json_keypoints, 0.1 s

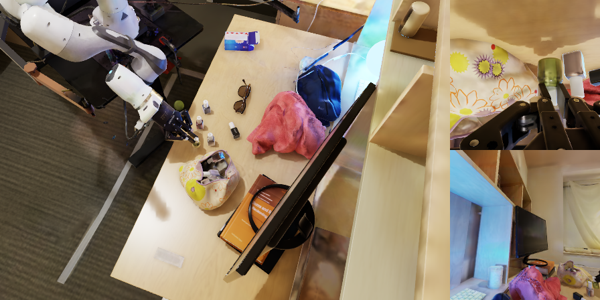R 586 -175 72, 75 21 -62, -27 96 0, 15. Camera 1074 -530 1138, -31 33 -89, 74 67 -1
{"arm": {"points": [496.3, -201.1, 146.7, 591.2, -192.3, 71.6, 581.7, -158.5, 71.8]}}

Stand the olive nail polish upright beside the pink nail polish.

{"arm": {"points": [495.6, -201.4, 137.5, 588.4, -184.9, 62.5, 582.8, -165.4, 62.6]}}
